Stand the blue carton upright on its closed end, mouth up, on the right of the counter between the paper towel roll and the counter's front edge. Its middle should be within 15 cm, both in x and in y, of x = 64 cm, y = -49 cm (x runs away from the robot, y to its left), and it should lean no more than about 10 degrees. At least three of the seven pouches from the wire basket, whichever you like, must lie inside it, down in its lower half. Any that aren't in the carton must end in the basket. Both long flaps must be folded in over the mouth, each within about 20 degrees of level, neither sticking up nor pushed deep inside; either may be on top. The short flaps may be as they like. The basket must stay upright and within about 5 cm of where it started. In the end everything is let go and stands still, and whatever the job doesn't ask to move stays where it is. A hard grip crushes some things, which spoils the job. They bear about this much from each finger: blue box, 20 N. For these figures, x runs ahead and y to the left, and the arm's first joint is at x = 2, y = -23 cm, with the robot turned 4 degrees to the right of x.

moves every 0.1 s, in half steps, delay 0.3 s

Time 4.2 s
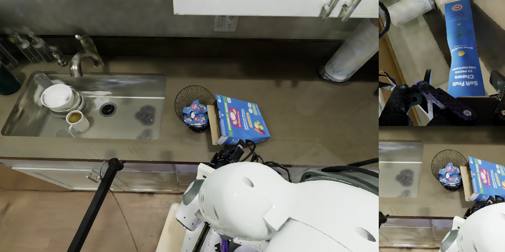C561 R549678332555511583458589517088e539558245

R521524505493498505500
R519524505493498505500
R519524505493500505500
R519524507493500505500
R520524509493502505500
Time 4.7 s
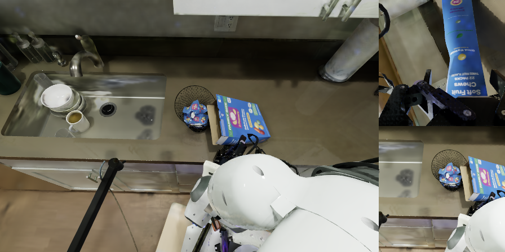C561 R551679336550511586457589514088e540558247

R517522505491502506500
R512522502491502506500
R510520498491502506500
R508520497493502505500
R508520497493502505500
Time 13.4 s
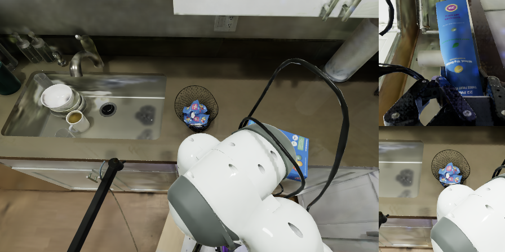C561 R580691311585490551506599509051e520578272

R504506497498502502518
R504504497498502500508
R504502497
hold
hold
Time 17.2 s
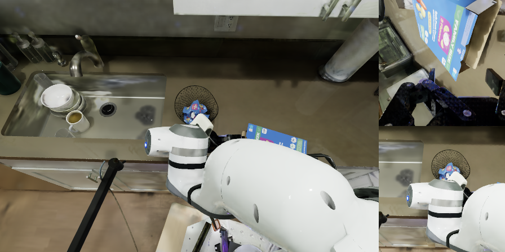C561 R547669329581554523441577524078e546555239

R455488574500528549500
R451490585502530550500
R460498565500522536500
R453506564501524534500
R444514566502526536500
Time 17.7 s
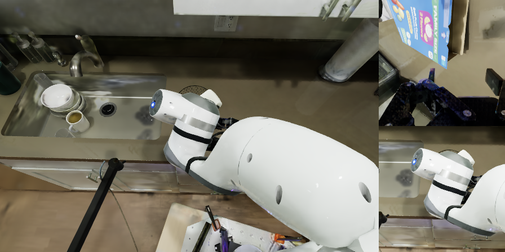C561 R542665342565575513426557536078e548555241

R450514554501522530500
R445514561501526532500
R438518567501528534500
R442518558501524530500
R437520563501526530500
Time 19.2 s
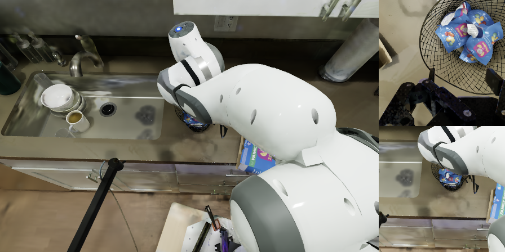C561 R518669371522598503429513569078e542564262

R459514523500516514500
R461514520498516512500
R462514518498516512500
R464514518498514511500
R464514516498514511500
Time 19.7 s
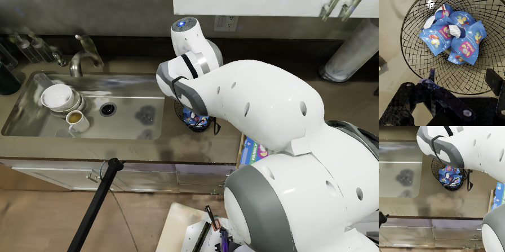C561 R514670375515599503433508573078e541566266

R467512511504558510500
R471510507508602511500
R474510504511634508500
R476508504513650508500
R476508502509610505500
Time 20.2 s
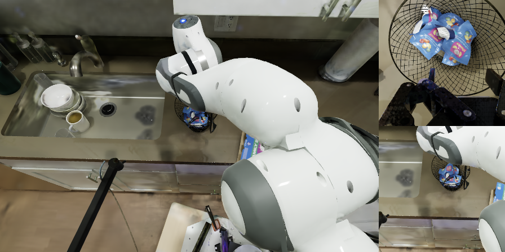C561 R511671378511599503450504586078e541567267

R474508500505568505500
R475508498501534504500
R477508498499520504500
R478508499499512504500
R477508498497510505500
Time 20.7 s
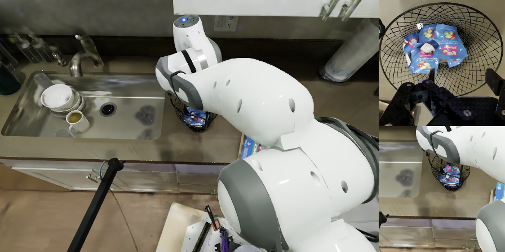C561 R511671378511599503507496600078e539567268

R480508499498506502500
R486506500
R494502501
hold
R504498499
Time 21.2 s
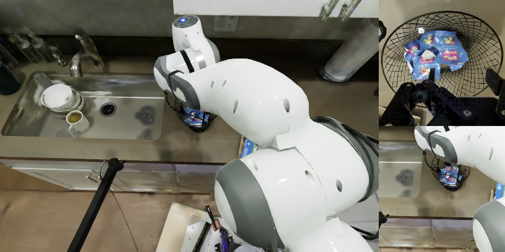C561 R509672378509600502512497599078e539568268

R504498497
R501498496
R501498494
R501498494
R501498496
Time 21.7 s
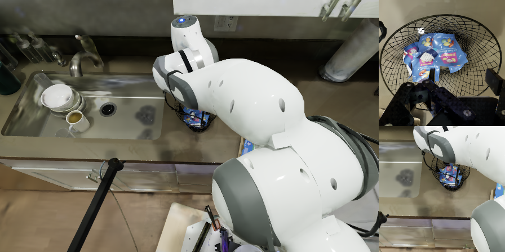C561 R508672379509600502513497599078e538568269

R501498496
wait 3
R502516498496500501500
R505534495492500501500
R508552497492500503500
R510566500492500503500
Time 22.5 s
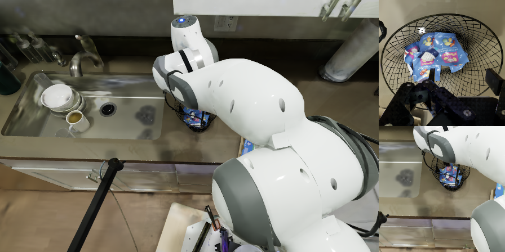C561 R509672378510600502513497599078e538569269

R512570502490500504500
R511566504490500504500
R505548507492498503500
R502538510490498504500
R499532508486498504500
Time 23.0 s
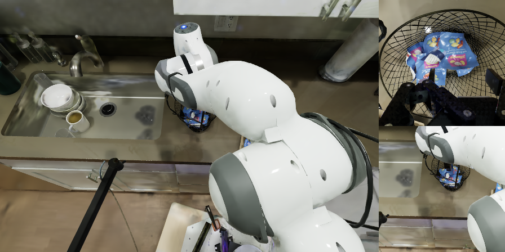C561 R510680376509599495514503599078e537571272

R499528508485498504500
R500528510490500504500
R500528510494500503500
R499524508
R499522504
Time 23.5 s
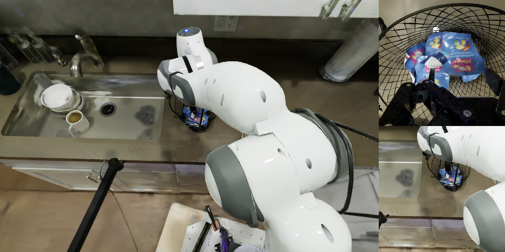C561 R511687375508599487514511598078e536575276

R499522504
R499520506
R499516506
R499512508
R499510508
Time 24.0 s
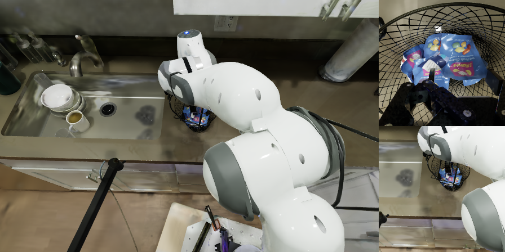C561 R511689375509599486514513598078e536576278

R500508510
R500508510501498504466
R500508510500498502466
R499508508502500502469
R499506506502500502479
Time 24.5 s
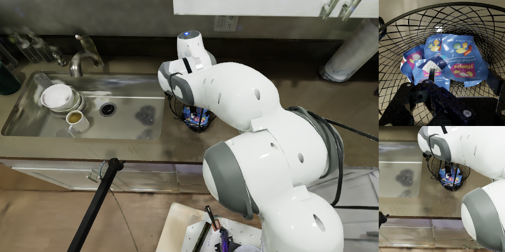C561 R511690375509599485514513598077e536577278

R497504505502500500489
R498504502502500500490
R498504502502500500490
R498504502
hold
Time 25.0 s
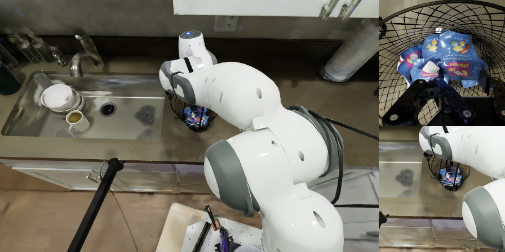C561 R511691376508599486513513598054e536577279

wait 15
R504492497504500499490
R505482495508500499490
R506458497516500499490
R508434497522500499490
R515404490518500501490
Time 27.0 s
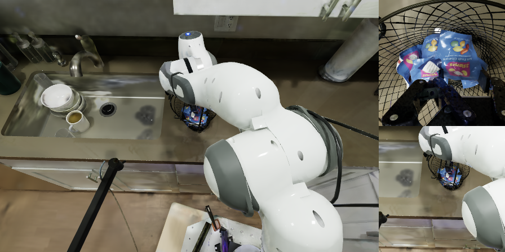C561 R511691377507599487513512598054e536576278

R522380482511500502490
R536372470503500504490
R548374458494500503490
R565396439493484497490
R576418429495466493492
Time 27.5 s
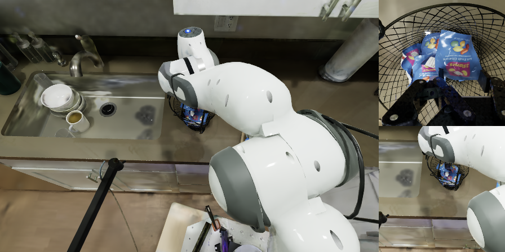C561 R510680378505600497513502599054e538571272

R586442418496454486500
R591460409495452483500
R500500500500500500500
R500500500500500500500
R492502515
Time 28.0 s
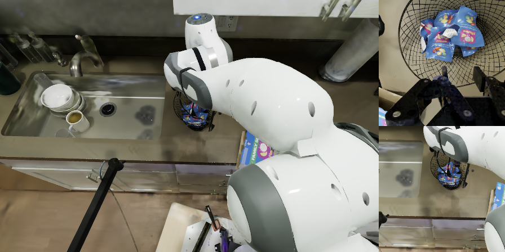C561 R520669370511599497497503600045e543565264

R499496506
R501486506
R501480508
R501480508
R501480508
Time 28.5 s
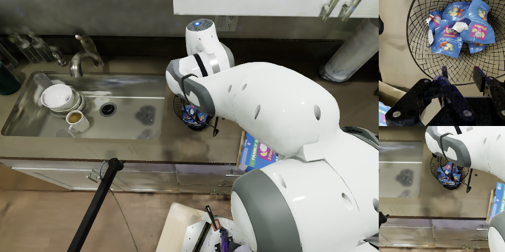C561 R520671369511599497497504600045e543564262

R501482506
R502486502
R504492497
R505496493
R505498491
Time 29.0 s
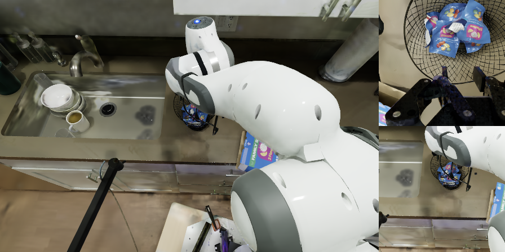C561 R520669371511599498497502600045e543564262

R505498493
R503498495
R504498497
hold
hold
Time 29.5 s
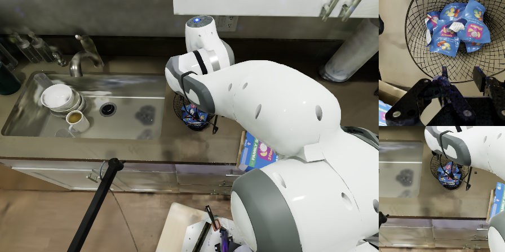C561 R520669370511599497497503600045e543564262

hold
hold
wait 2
R481506509502506498526
R467512519504514497526
R452518532505520495523
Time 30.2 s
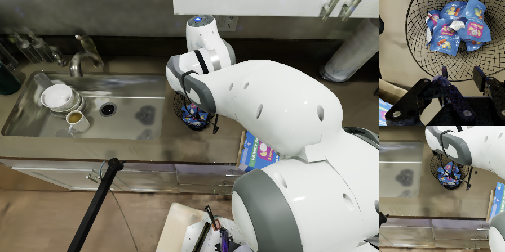C561 R521668370511599497497503600045e543564262

R444524543507524493513
R441530550509526491500
R443532551511528490500
R453536550513526490500
R461538547513526490500
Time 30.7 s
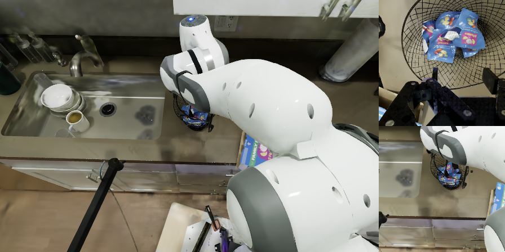C561 R514670373511599498505501600070e541565265

R474542541513524490500
R484542537513520492500
R489538534511516492500
R495534531509514493500
R498530529507512495500
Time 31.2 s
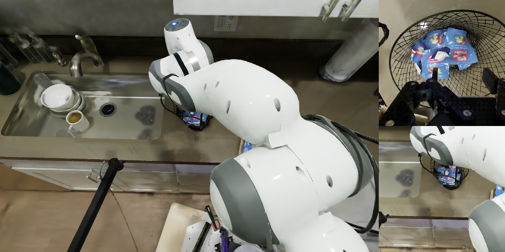C561 R507675376515599500519497598070e537570270

R498528527505510495500
R500530524505510495500
R500530524505510495500
R498524523505508495500
R495518521505506495500
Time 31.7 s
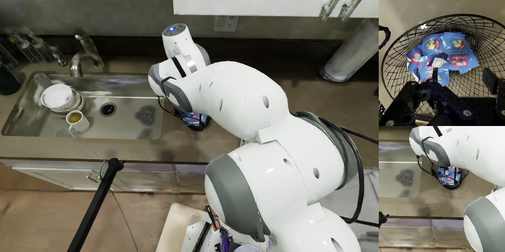C561 R508679377516599499524497597070e535572272

R495514521505506495500
R495510519506504497500
R495510519506504497500
R497510517506504497500
R497510517506504497500
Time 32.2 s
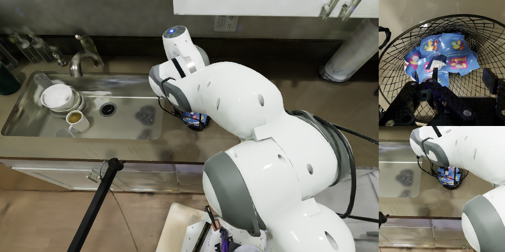C561 R508681378517599498526497597070e535573273

R496508513
R498506511
R501502506
R503498504
R502498500
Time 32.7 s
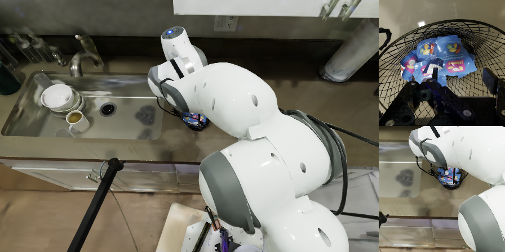C561 R507683380518598500528495596070e533574274

R502498498
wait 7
R503508495492500499500
R505520493486500500500
R507530491480500499500
R507536493476500500500
R502530498480498501500
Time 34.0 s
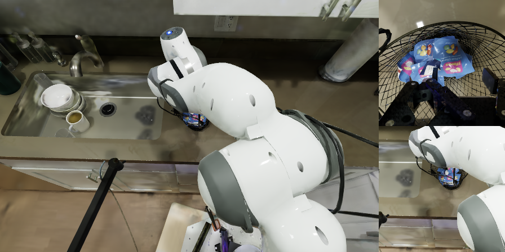C561 R508683380519598500528495596070e533575275

R496526501483498505500
R494522499485498504500
R491516497487498506500
R491516497489498506500
R491516495491498507500
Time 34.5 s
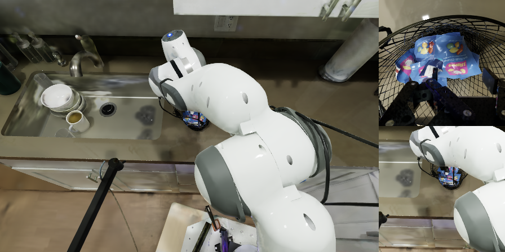C561 R510688379522597493528501596070e532578278

R491514495491498507500
R491512495485500508500
R491512495481500511500
R493514495476502512500
R491514495474502512500
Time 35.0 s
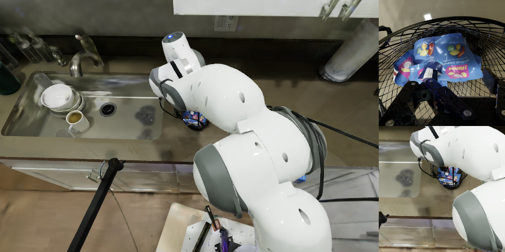C561 R510690379522597491529502596070e532580280

R489512498477502510500
R488508500483500509500
R486506500487498508500
R486506500489498508500
R488506498491498507500
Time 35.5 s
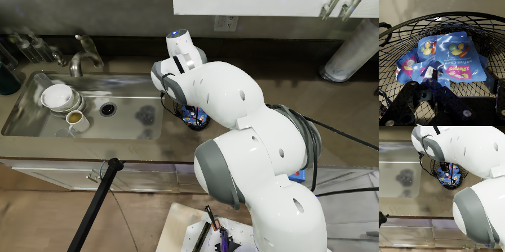C561 R511691378520597483531511595070e532583283

R488504498491498509500
R492504499493498507500
R496502501495498505500
hold
hold
